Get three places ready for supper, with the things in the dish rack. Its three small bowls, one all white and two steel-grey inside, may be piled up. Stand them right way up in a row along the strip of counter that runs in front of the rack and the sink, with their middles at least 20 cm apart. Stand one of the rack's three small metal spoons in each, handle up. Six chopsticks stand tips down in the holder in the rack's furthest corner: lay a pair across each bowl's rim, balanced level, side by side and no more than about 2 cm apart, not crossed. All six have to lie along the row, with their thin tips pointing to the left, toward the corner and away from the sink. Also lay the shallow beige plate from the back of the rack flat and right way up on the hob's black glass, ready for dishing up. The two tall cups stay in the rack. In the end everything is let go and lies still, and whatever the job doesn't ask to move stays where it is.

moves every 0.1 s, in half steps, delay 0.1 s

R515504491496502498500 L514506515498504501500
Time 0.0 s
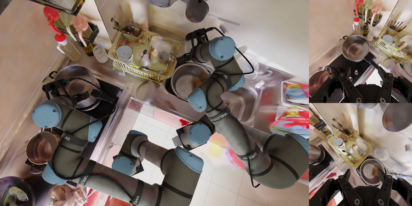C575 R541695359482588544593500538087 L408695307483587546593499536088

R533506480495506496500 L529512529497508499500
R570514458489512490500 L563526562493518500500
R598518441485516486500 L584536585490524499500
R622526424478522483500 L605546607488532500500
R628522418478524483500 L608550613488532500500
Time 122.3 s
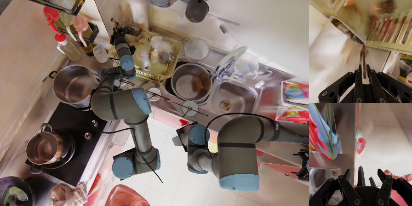C575 R684743227496600498469497405087 L439733432469527591422547459019

L500502500498500501481
L500500500498500501481
L500498500500500500493
L500498500500500500493
L500498500500500500493
hold
L498482492
L495464484
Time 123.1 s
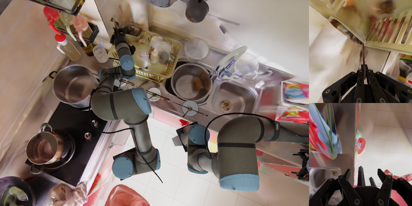C575 R684743227496600498469497405087 L439733432469528591422547459007

L487426463
L483400452
L478378441
L481378441
L501406443496506509493
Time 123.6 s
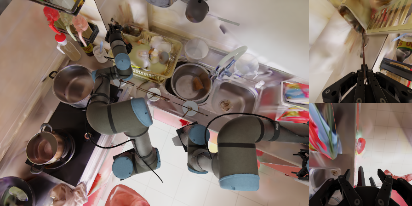C575 R684743227496600498469497405087 L436711421469528591422547459007

L522432447494512518493
L564466440488526535493
L591478431484536547493
L619486419478546560493
L626484415477550566493
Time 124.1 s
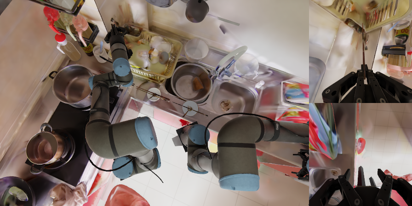C575 R684743227496600498469497405087 L450701406480530593405518474007

L632484409476552568493
L630486410476554568493
L631494407474550562493
L632502409473548556493
L631516407472544547493
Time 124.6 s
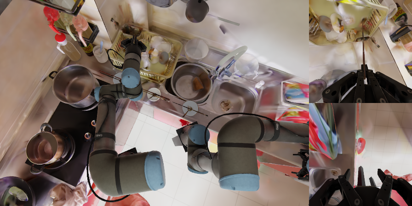C575 R684743227496600498469497405087 L478698388499542591405470512007

L629524408469542542493
L626536407469538533493
L625540408468536529493
L621550410467532522493
L621554410466530521493
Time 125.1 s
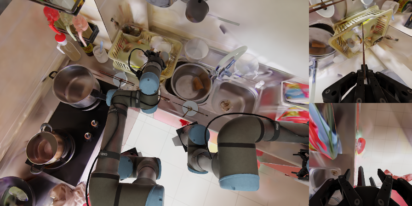C575 R684743227496600498469497405087 L510706364511566574429453553007

L619564412464530522493
L615568412466532525493
L610580415468532529493
L608584416469532530493
L604594421470534535493
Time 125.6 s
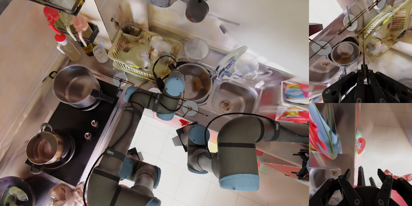C575 R684743227496600498469497405087 L536722344511585551454459579007

L602596422471536536493
L594604424474538542493
L592606424475540543493
L589610427476542545493
L591610426476542545493
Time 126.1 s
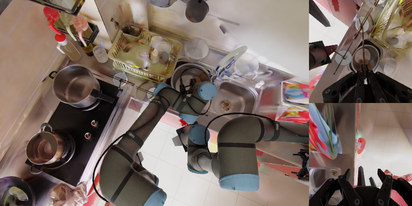C575 R684743227496600498469497405087 L556743328496595532489468594007

L589610427476542545493
L588610426474540546493
L584606430476538542493
L582600434478536541493
L560574452484528528493
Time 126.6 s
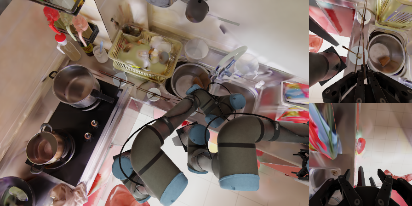C575 R684743227496600498469497405087 L578769310468593518531492595007

L542554465489518521493
L517526485495508508493
L508514493499502505493
hold
hold
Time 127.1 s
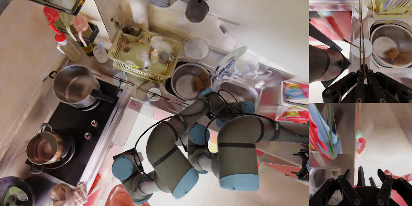C575 R684743227496600498469497405087 L584775306461591517538499592007

hold
hold
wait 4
L500512500
L502524499500502500493
L502532499
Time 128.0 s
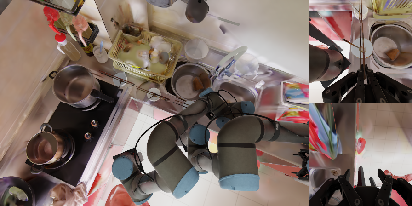C575 R684743227496600498469497405087 L584777306461591517539499592007

L500532500
L500524500
L500518500
L497508499
L497504499
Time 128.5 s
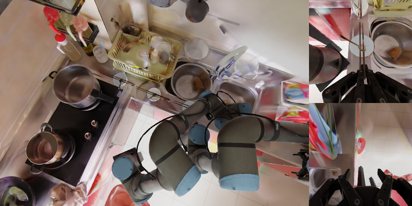C575 R684743227496600498469497405087 L584782306461591517539499592007

L497502499500500500514
L500500500499500498506
L500500500500500500506
hold
hold
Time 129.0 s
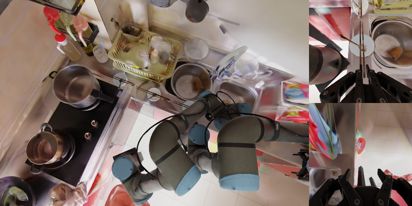C575 R684743227496600498469497405087 L584783306461590517539500592013

hold
hold
L501482502
L501464502
L494456513501490495500
L485462525505480492500
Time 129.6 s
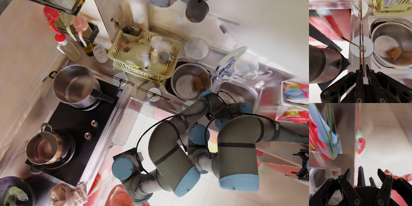C575 R684743227496600498469497405087 L584778306461591517538499592013

L467462553511454484500
L454458570514438477500
L443452588517422471500
L442450589517420471500
L440450597517416471500
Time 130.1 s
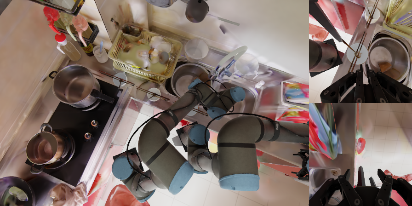C575 R684743227496600498469497405087 L574768322472595510489486598013

L439450600517416471500
L436452607517416471500
L433454610516416472500
L431456619513416471500
L432456623513414471500
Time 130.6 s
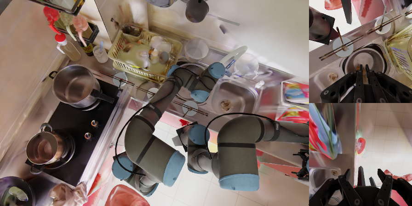C575 R684743227496600498469497405087 L559758347488599509427485567013

L430458628512414469505
L430460631512414469505
L429466634509416469507
L428472632507416470500
L427476631508416467500
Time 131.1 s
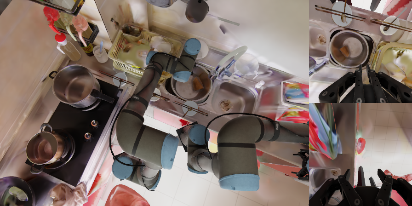C575 R684743227496600498469497405087 L544749374503599515401501511019

L428478628508416467500
L427482623509416464500
L426486622506418464500
L425490615508418463500
L426494613507418461500
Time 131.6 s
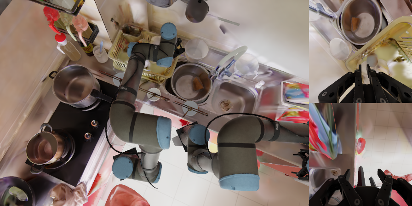C575 R684743227496600498469497405087 L526744405517594529423532444020

L430496605508422463500
L433496601508426463500
L449498575505446474500
L462500553503462482500
L484502524500484493500
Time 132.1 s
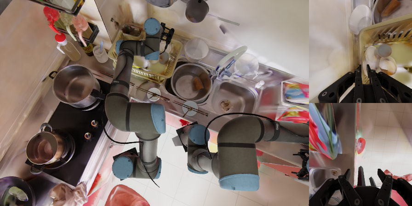C575 R684743227496600498469497405087 L513743424521587544467548419020

L493502511501492497500
hold
hold
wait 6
L501516506
L506532513502496499500
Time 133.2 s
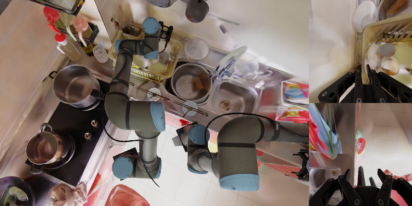C575 R684743227496600498469497405087 L512744426521587545473549417020

L509542518
L510542517
L508536516
L507528515
L503514510
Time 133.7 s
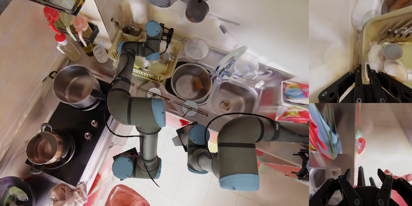C575 R684743227496600498469497405087 L514752430520586546475550417020

L502506503
L500500500500500500480
L500500500500500500480
L500500500500500500480
L500500500500500500495
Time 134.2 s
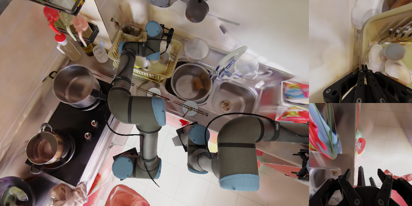C575 R684743227496600498469497405087 L514753431520586546475550417004

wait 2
L499482498502500499500
L501466497
L496426486514500496496
L492398475522500494496
L487374463530500491496
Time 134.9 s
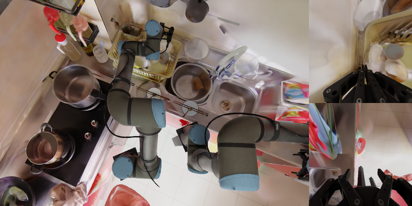C575 R684743227496600498469497405087 L513743428522583552475556421004

L487372463529500490496
L473394455519498489496
L461416451507496489496
L431444432488490488496
L413456417477488486496
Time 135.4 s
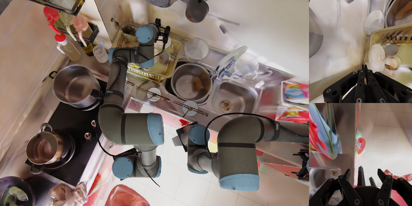C575 R684743227496600498469497405087 L506722418527575561483566427004

L394466405472484484496
L393466404474486483496
L391470400476484487496
L392472399476486487496
L392478399479484489496
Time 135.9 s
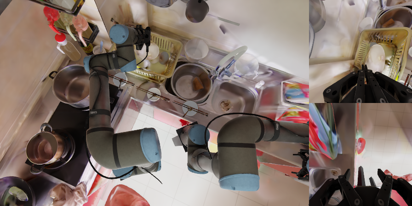C575 R684743227496600498469497405087 L482715395530583547499549413004

L392482402481484488496
L391486400482484490496
L391486400482484490496
L390488398485484490496
L391490400486484492496
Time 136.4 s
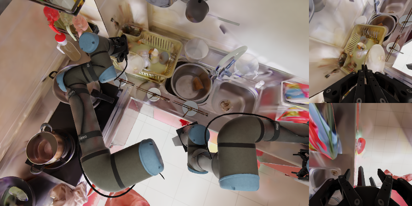C575 R684743227496600498469497405087 L457713372532587538515535407004

L392490399486484492496
L392490399486484492496
L391490400485484490496
L391492400485484490496
L391490400486482492496
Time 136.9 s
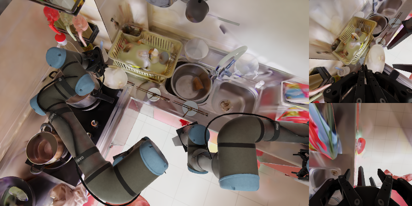C575 R684743227496600498469497405087 L432711349534589531529522407004

L391490400486482492496
L391490400484484493496
L391490400484484493496
L391492400486484492496
L391492400485484490496
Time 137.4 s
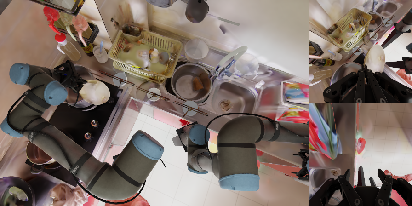C575 R684743227496600498469497405087 L407709326535590525542508410004

L389498401482484490496
L389506401480482491496
L390526407478478490496
L392542411475476489496
L401572424470474485496
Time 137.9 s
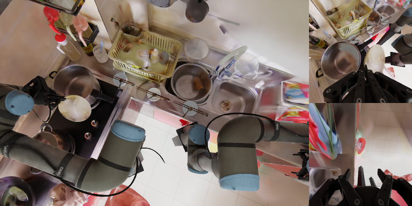C575 R684743227496600498469497405087 L382713305540590516556490418004

L410590435467474485496
L428616457462474483496
L440626471461474486496
L457638486460474484496
L464642494463474485496
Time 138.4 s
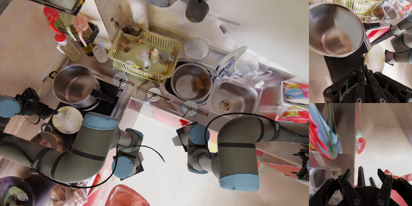C575 R684743227496600498469497405087 L365738295549587499568461438004

L468644498462474483496
L468642498463476485496
L470638497463476485496
L469630500467478487496
L477598500475482489496
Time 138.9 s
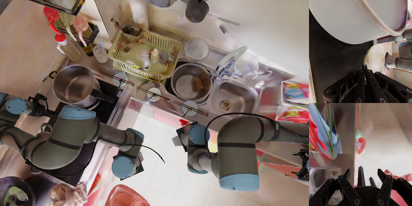C575 R684743227496600498469497405087 L358771294561578486572439467004

L484570500481488493496
L493530500491494496496
L497512499
hold
hold
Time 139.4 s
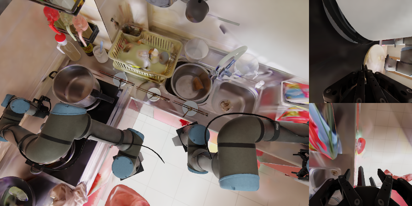C575 R684743227496600498469497405087 L356779294564575483571434476004

L497512499503500501496
L497526499504500500496
L497544499
L499550498503500498496
L499544498
L499534498
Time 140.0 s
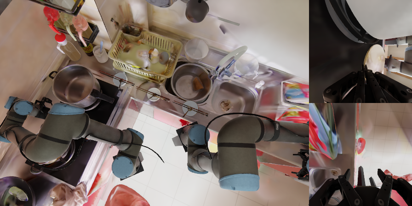C575 R684743227496600498469497405087 L355788294564575485571434474004

L500524500
L502520499
L502510499
L503504501
L500502500500500500514
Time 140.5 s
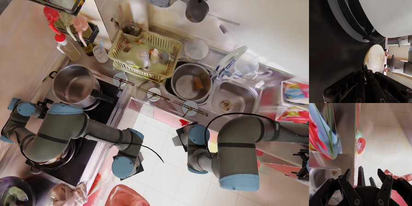C575 R684743227496600498469497405087 L355791294564575485571434474004

L500502500500500500512
L500502500500500500512
hold
hold
hold
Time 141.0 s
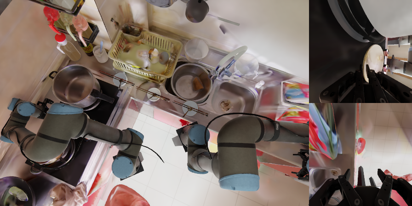C575 R684743227496600498469497405087 L355791294564575485571434474016

hold
L489488502
L480474505
L480456505
L488446503
L495410499500500500507
L495376499501500502507
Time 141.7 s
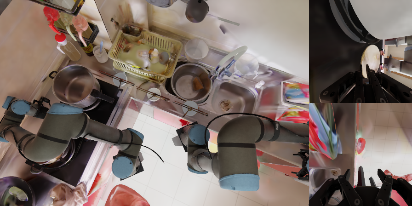C575 R684743227496600498469497405087 L353781295565575485570434474016

L497356499501500502526
L498358501501500502520
L498392501501500502527
L500422500501500502515
L500464500500500500508
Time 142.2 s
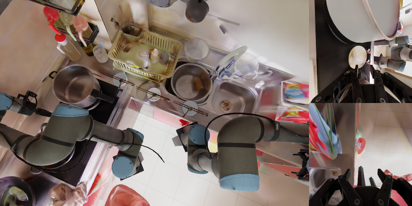C575 R684743227496600498469497405087 L352755295564575485571434474050

L500482500
hold
hold
hold
hold
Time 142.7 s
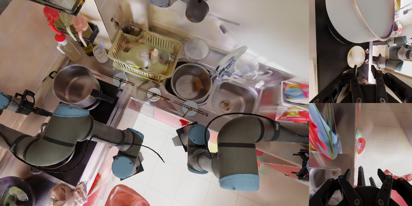C575 R684743227496600498469497405087 L352753295564575485571434474050

hold
hold
hold
hold
hold
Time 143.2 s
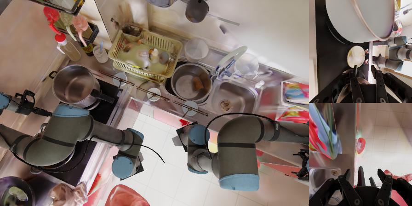C575 R684743227496600498469497405087 L352753295564575485571434474050

hold
hold
hold
hold
hold
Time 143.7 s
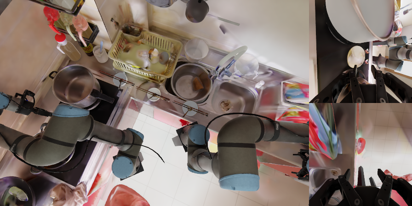C575 R684743227496600498469497405087 L352753295564575485571434474050

done
